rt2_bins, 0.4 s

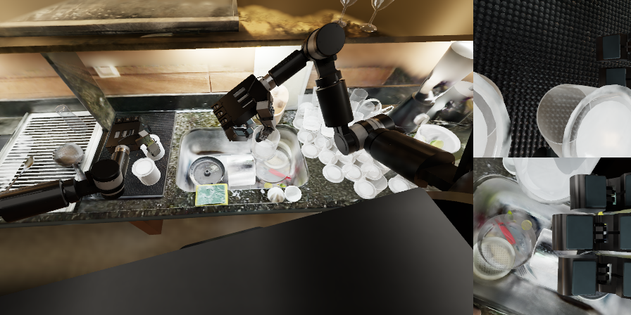R 419 -167 251, -7 -43 -90, -46 -79 41, 0, tips -114 -75 122, -86 -81 108, -54 -87 104, -34 -107 98. L 613 209 68, -11 -10 -99, 82 56 -15, 56, tips -108 55 138, -132 140 131, -94 144 133, -66 158 127. Base. Head -14 57. Camera 40 -17 767, 53 -13 -84, -24 -97 0

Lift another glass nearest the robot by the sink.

0 136 144 129 128 130 124 255 128 128 128 128 128 128 128 128 128 128 128 128 128 128 128 128 128 128 133 128 128 128 128 128 128 128 128 128 128 128 128 128 128 128 128 128
